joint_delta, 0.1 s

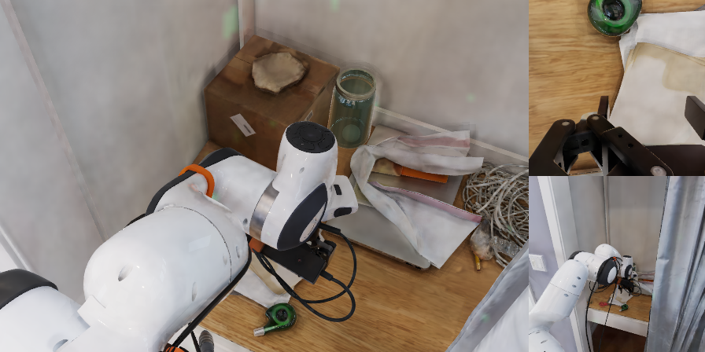R joints 1 48 10 -83 -8 129 2, 704 105 72, -3 1 -100, -19 98 2, 73. Camera 295 -210 1023, 43 41 -80, 69 -73 0

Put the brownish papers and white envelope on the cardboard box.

R492552506534509534488495
